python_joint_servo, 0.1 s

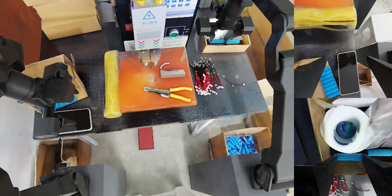R joints 5 143 131 -78 -1 7, 477 -223 44, -1 1 -100, -3 -100 -1, 46. L joints 16 83 62 -77 24 110, 219 261 126, -1 -43 -90, -100 3 -1, 83. Camera 26 69 641, 37 -3 -93, -7 -100 0
right.servo_j([0.090, 2.496, 2.279, -1.363, -0.016, 0.124])
right.gripper.move(0.046)
left.servo_j([0.284, 1.452, 1.081, -1.341, 0.424, 1.919])
left.gripper.move(0.083)

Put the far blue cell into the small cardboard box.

right.servo_j([0.090, 2.494, 2.285, -1.370, -0.016, 0.124])
right.gripper.move(0.059)
left.gripper.move(0.084)
